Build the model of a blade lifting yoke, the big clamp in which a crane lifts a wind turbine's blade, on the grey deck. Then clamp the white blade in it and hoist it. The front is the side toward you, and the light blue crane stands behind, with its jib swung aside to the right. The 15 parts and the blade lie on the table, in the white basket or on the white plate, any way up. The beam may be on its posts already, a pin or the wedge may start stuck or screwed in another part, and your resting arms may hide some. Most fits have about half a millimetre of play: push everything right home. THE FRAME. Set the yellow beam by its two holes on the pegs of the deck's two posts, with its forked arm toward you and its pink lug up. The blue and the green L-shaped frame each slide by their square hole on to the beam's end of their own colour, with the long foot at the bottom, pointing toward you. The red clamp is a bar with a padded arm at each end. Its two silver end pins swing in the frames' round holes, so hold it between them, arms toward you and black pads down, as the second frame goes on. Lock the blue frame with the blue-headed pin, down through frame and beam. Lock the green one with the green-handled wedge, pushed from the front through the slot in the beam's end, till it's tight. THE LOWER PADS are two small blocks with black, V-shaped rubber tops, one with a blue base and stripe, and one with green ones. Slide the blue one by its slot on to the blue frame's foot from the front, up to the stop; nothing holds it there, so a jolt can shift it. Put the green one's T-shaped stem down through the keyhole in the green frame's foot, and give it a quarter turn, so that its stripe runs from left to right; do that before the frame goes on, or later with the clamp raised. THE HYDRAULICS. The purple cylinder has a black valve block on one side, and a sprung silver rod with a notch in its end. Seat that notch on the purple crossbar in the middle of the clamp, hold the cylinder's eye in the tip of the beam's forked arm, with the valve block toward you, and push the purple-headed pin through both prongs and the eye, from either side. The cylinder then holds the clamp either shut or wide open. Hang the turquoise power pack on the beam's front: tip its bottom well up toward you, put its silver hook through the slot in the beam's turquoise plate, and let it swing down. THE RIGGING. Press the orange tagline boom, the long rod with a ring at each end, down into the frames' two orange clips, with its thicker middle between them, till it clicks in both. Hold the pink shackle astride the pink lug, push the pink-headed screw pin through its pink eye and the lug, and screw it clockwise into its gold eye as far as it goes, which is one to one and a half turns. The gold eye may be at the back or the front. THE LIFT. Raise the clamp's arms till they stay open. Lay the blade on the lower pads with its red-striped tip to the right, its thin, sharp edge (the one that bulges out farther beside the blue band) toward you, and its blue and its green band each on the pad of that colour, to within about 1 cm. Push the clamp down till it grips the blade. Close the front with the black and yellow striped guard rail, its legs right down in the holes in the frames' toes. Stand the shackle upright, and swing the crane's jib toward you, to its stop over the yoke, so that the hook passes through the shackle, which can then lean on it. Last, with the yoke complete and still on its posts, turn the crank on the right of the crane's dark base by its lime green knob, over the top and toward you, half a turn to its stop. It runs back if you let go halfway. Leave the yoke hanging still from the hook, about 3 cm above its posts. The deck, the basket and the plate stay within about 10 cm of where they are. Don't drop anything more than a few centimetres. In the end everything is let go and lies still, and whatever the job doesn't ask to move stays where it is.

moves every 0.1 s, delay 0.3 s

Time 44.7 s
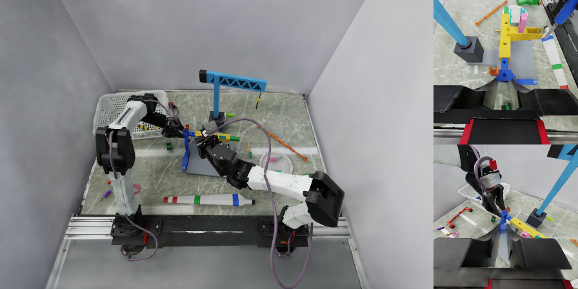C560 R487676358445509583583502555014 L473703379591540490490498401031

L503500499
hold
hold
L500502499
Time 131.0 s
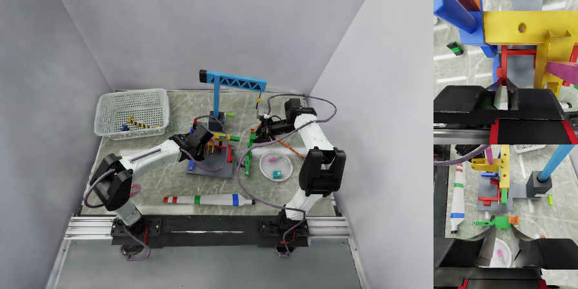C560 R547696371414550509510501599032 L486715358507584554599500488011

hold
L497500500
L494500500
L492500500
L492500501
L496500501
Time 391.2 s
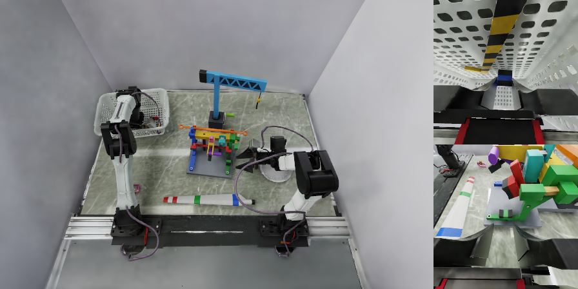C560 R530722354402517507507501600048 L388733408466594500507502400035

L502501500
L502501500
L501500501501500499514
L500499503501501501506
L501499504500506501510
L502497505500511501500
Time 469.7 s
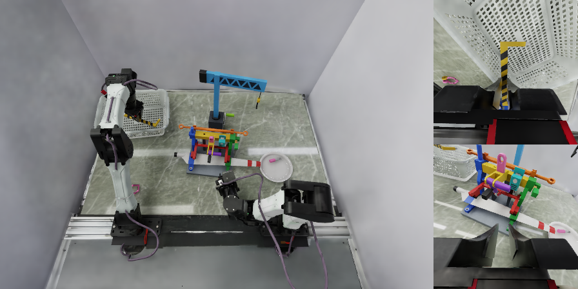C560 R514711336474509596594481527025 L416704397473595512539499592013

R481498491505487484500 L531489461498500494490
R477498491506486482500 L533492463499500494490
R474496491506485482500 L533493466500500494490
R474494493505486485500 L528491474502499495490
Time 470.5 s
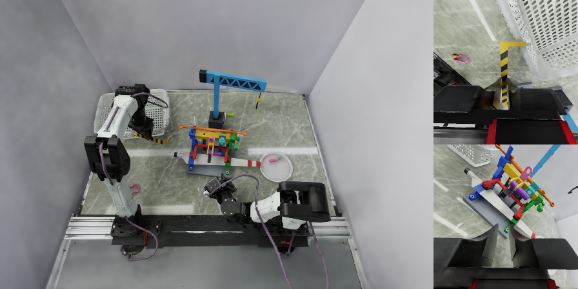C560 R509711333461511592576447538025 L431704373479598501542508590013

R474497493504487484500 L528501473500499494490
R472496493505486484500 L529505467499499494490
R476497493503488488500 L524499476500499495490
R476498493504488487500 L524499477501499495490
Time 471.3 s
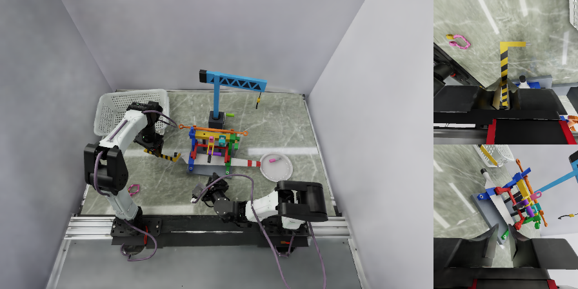C560 R501710332451515586551425542025 L442712356483598495544512589013

R467495495506485479500 L519501480499498495490
R466495496507484478500 L517498483499499495490
R466495495507484477500 L513493491501499496490
R467496495507483476500 L510491495501498496490
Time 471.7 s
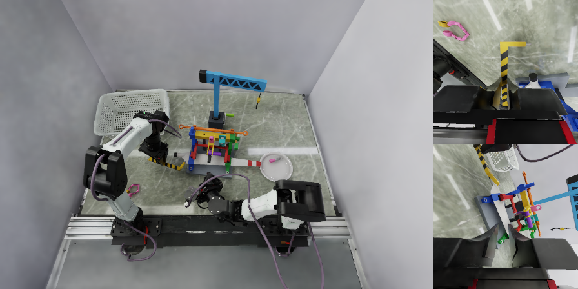C560 R495709332447519582535416542025 L447717347485598491546515588013

R469496494507484477500 L507490497501498497490
R472496494506485479500 L506489497501498497490
R476498495504487483500 L506490497501499497490
R479498495503488485500 L506490497501499497490
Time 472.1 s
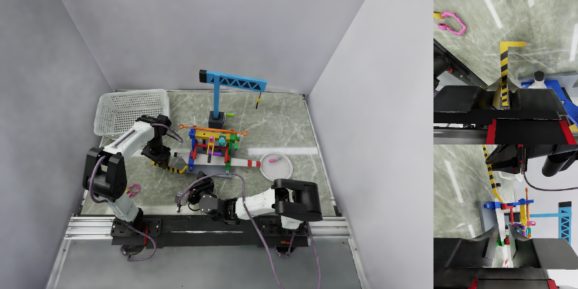C560 R487707331442525577512408538025 L449718345486598490546516587013

R481498495503489488500 L505490497
R481497495503490489500 L503492497
R482497495502491490500 L502495498
R482495496501492492500 L501497498
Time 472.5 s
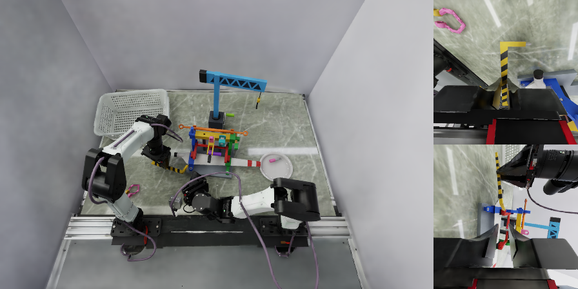C560 R482706331440531574493406533025 L450717345488599491546514588013

R483494495501492494500 L500498500
R486495495500494497500 L500498502
R488497496499495498500 L500498502
R490497496499495500500 L500500502
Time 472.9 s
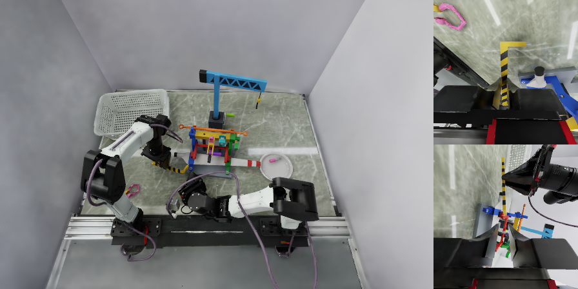C560 R479706330439534572482406529025 L451716344489599490545514588013

R490496497499496501500
R490496496498496501500
R490496496498496502500
R491496497498497502500
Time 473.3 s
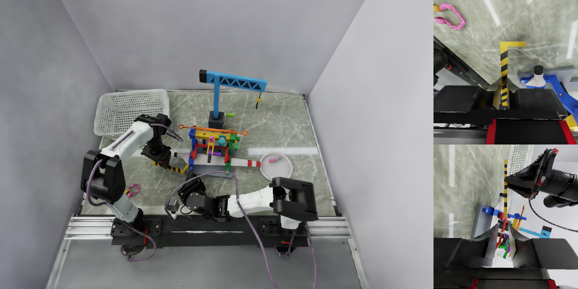C560 R479706330439536571478407528025 L451716344489599491545513588013

R494497498
R497499499
hold
hold
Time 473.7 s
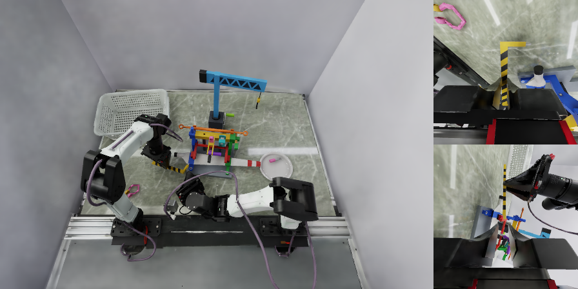C560 R477705330437536569478407528025 L451716344489599491545513588013

hold
hold
R498500503501500500500
R495501506
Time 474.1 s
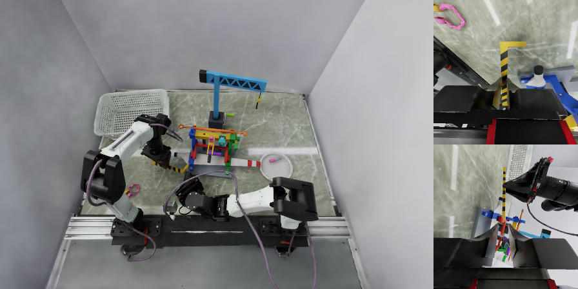C560 R476705329436536568478407529025 L451716344489599491545513588013

R492502509502500500500
R490502512
R490501515
R490498514502501502500
R492495511502500503500
R493494509502500503500
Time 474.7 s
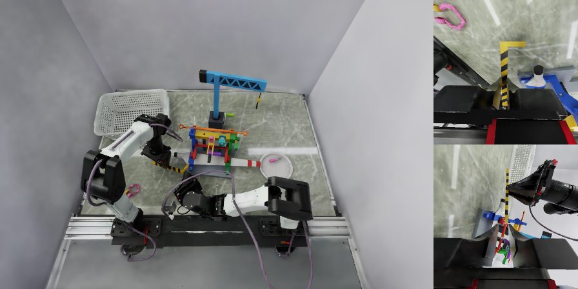C560 R474708331437538568475407528025 L451716344489599491545513588013

R494495509502500503500
R494496509502501503500
R494497510502501503500
R494496510
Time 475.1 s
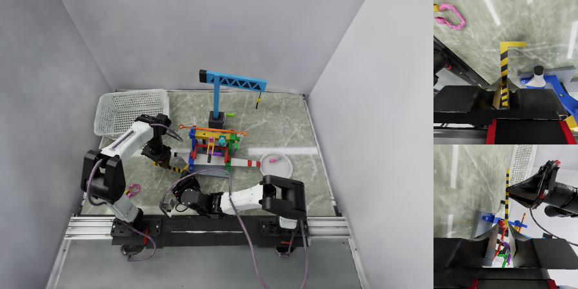C560 R472709333437538568475407528025 L451716344489599490545514588013

R495495509501501503500
R496493507501500503500
R498493505501500503500
R499494505
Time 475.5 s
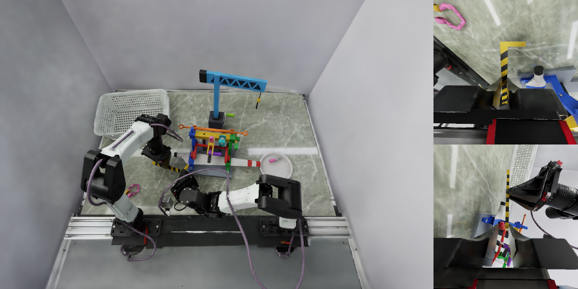C560 R471710335438537569475407528025 L451716344489599490545514588013

R500494505
R500494505
R500494504
R500496502
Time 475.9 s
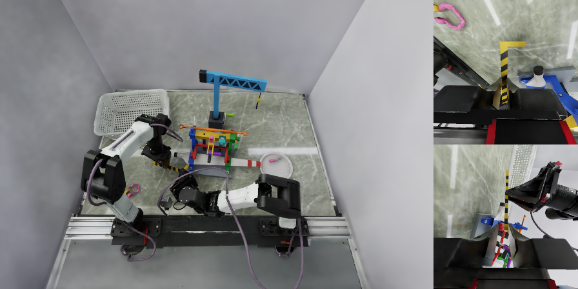C560 R470710335437537568475407528025 L451716344489599491545513588013

R500497501
hold
hold
hold
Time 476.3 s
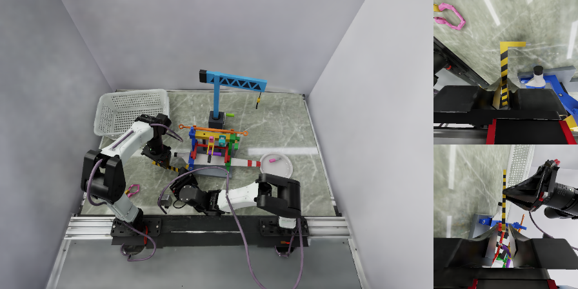C560 R470708336437536569477407527025 L451716344489599491545513588013

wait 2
R501501499
hold
R501501499500500500474
R501501499500500500474
R501501499500500500484
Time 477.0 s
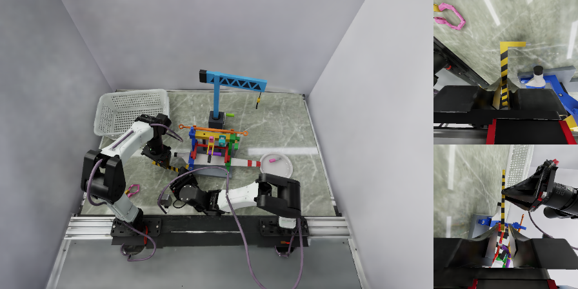C560 R470708336437535569477406527025 L451716344489599491545513588013

R501501499500500500493
R501500499500500500493
R501500499500500500493
hold
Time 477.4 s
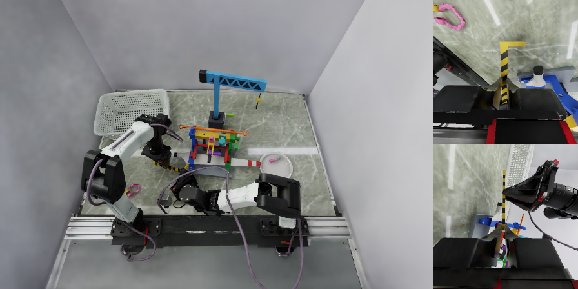C560 R470708336437535569477406527008 L451716344489599491545513588013

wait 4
L499500500
L499501500
hold
L499501500500500500522
L500501500500500500522
L500501500500500500520
hold
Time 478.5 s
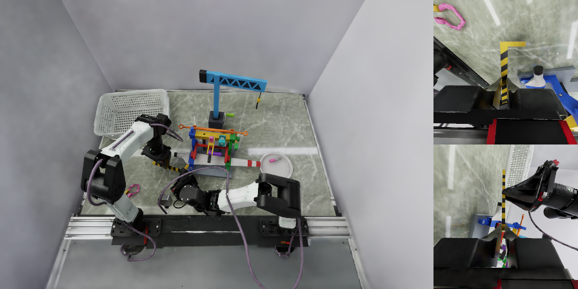C560 R470708336437535569477406526008 L451716344489599491545513588013

R499498501
R499498501
R499498500
R499498500
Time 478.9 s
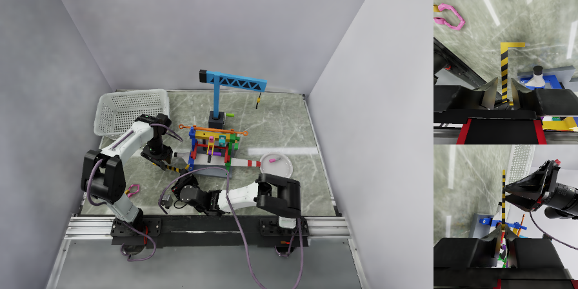C560 R470709336437536569476407527008 L451716344489599491545513588034

R499498500
R499498501 L500496498
R499498500 L500493497498500501500
R500501499496500501493 L501484498
R502503497493499502493 L501476499
R507504494486498504493 L502471502
R511505491481496506493 L503471501500500500500
R520507488477496507493 L502477499
R528512487474496506493 L502483497499500500500
R532516484472496506493 L502487497
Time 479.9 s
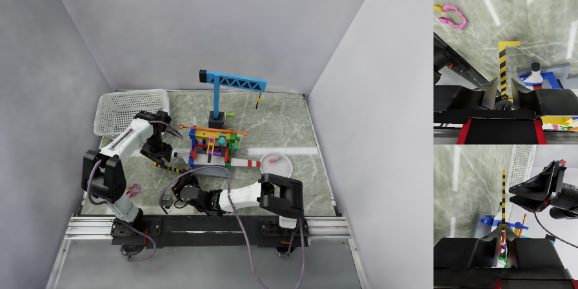C560 R471708335435538566479408532008 L452711345489599491545513588034

R533517482471496506493 L502490497
R534518481471496506493 L502491499
R535519480471496506493 L502491500
R535520481471496506493 L502491500
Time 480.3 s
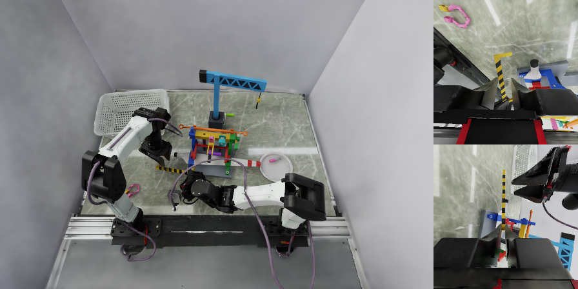C560 R479705332429543556488415551008 L452708345489599490545514588034

R535521482471495506493 L502493500
R534521484471495506493 L501496498
R533520484471494506493 L501498498
R530520486471494507493
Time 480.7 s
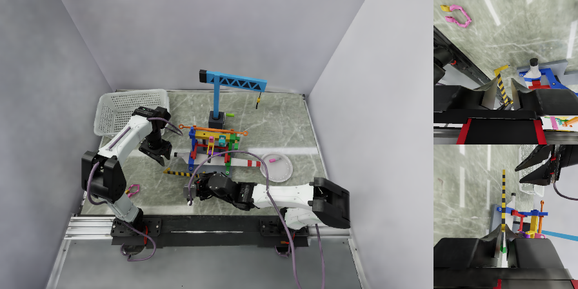C560 R490705329424547545496428569008 L452707345489599491546513588034

R528519487471493508493
R526520491472492508493
R524520493472492509493
R520518495474492509493
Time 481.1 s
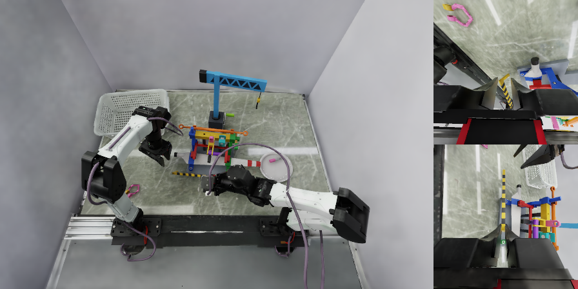C560 R501705329419547534504446584008 L452706345489599490546514588034

R517517495475492509493
R513515497477492509493
R510516499478493509493
R507518500479493508493
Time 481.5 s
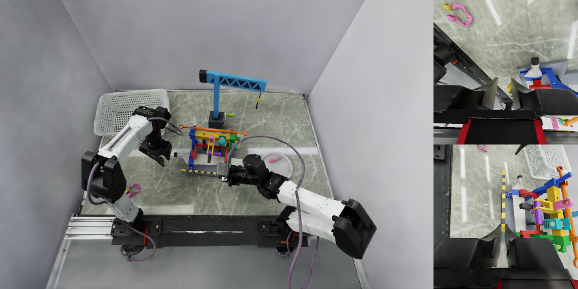C560 R510707333414545526510465593008 L452706345489599490545514588034

R504515501481493508493
R502512503484493509493
R501509505485494509493
R498504503490494508493
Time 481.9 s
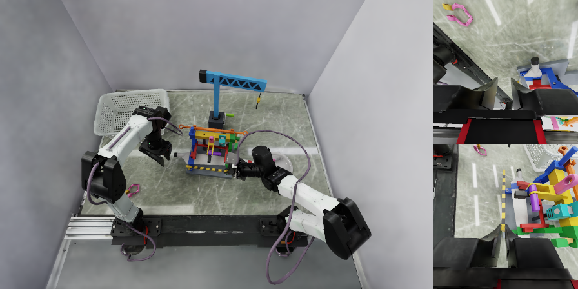C560 R515710337411542519513483598008 L452706345489599490545514588034

R496502503494495506493
R495499504497495505493
R495500506498495504493
R497502508498496503493
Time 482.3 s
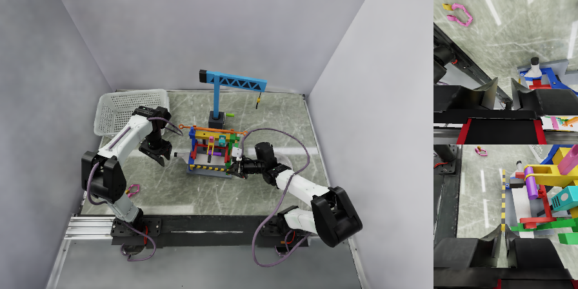C560 R518714339409540514514497599008 L452706345489599490545514588034

R497502507499496503493
R497502507499496503493
R497503507499496503493
R497503507499495503493
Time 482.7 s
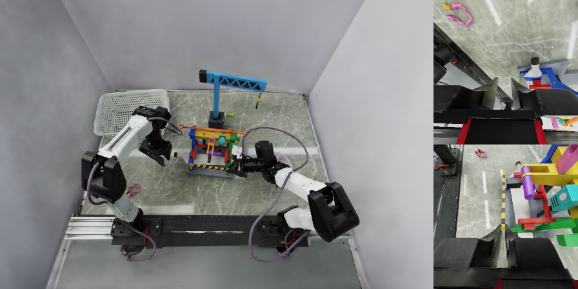C560 R517715341409539513514499599008 L452706345489599490545514588034

R497501505500495503493
R496499503501495503493
R496498501501495503493
R496499501501495503493
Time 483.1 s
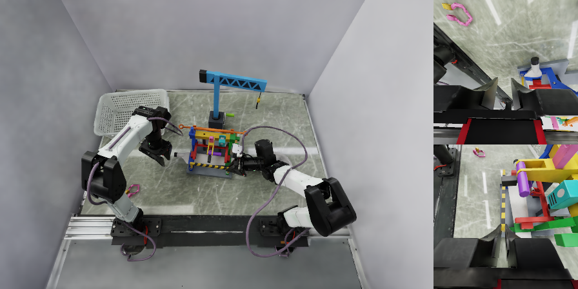C560 R518716343409539513515501599008 L452706345489599490545514588034

R496499500501495502493
R496499500501495502493
R497500500500496502493
R499500499500497502493
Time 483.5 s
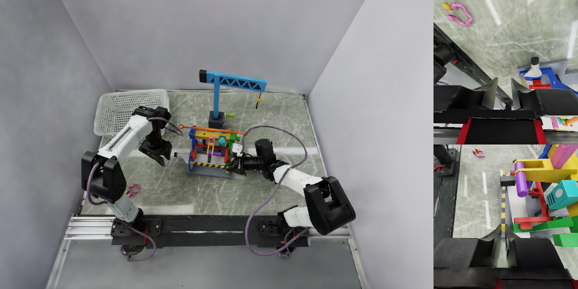C560 R518716343409538513514500599008 L452706345489599490545514588034

hold
hold
hold
hold
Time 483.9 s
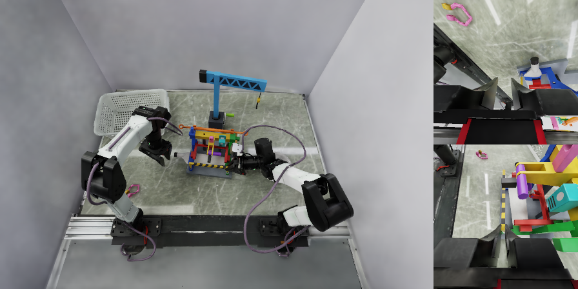C560 R517716343408537510511500599008 L452706345489599490545514588034

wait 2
R500502501499501498493
R500502501498502497493
R500503501498502497493
R499504501498502496493
R500506500498502496493
R500506500498502496493
